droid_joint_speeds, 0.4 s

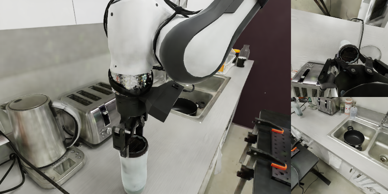R joints 20 27 16 -116 -13 142 35, 493 349 203, 0 0 -100, -15 99 0, 78. Camera 284 617 526, 48 -75 -46, -84 -54 2

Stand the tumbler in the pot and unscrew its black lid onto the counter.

[-0.08, -0.10, 0.00, -0.11, 0.04, 0.02, -0.09, 0.58]
